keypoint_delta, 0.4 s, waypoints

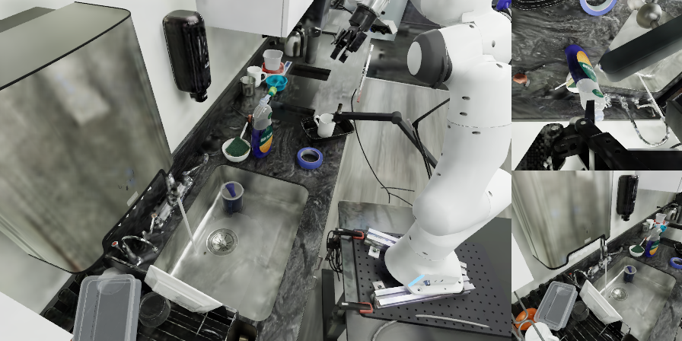R 285 470 979, -50 80 -34, 17 -30 -94, 70. Camera 867, 0 73 69, 100 0 0

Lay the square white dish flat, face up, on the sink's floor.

R423469428549520474533509497
